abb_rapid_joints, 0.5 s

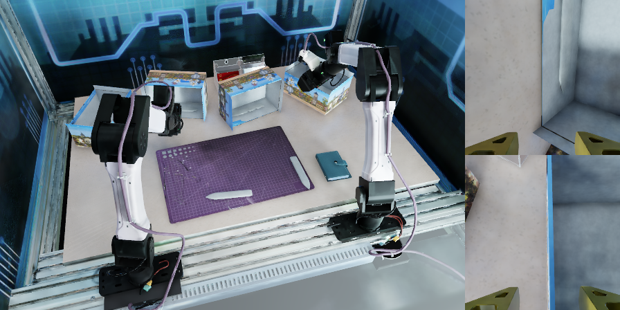R joints -9 126 101 -33 -23 -34, 543 -328 79, 52 32 -79, 52 -86 0, 34. L joints -18 108 60 10 -1 -91, 475 150 78, 75 -22 -63, 60 -20 78, 33. Camera -438 176 856, 67 -16 -73, -24 -97 -1
T_ROB_R: MoveAbsJ [-9.5,126.5,100.6,-33.3,-23.2,-34.5], vmax, fine, tool0;
T_ROB_R: g_MoveTo 34.0;
T_ROB_L: MoveAbsJ [-18.2,108.0,60.1,9.7,-1.4,-90.8], vmax, fine, tool0;
T_ROB_L: g_MoveTo 33.3;

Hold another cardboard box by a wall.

T_ROB_R: MoveAbsJ [-9.2,127.4,100.3,-32.5,-22.5,-33.8], vmax, fine, tool0;
T_ROB_R: g_MoveTo 7.6;
T_ROB_L: MoveAbsJ [-18.2,106.6,59.4,11.0,-1.1,-90.3], vmax, fine, tool0;
T_ROB_L: g_MoveTo 34.1;
